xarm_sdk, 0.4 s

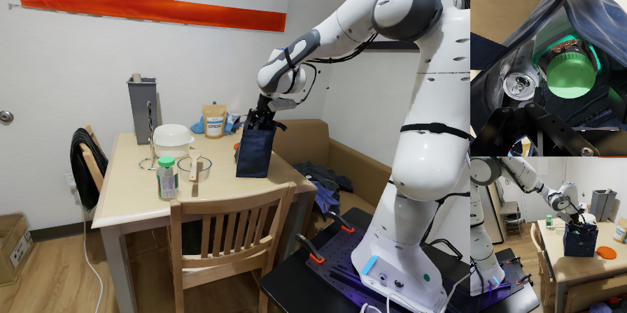R 623 -110 224, 29 -3 -96, 9 100 0, 71. Camera -55 644 537, 67 -62 -42, -66 -75 7
arm.set_servo_cartesian([622.6, -109.7, 224.1, -179.7, 17.0, 174.8])
arm.set_gripper_position(692)

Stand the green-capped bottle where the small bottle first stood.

arm.set_servo_cartesian([623.7, -110.1, 196.7, -179.7, 17.0, 175.0])
arm.set_gripper_position(694)
